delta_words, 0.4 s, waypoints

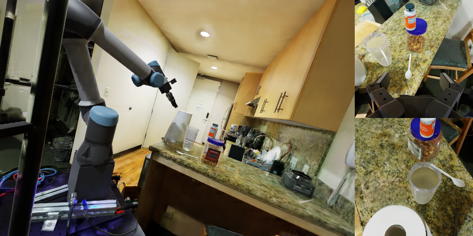R -2 45 962, 70 70 11, 15 0 -99, 85. Camera 368, 4 12 99, 96 -28 0

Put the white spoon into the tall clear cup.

R right 94 down 141 away 56 cw 2 tipright 4
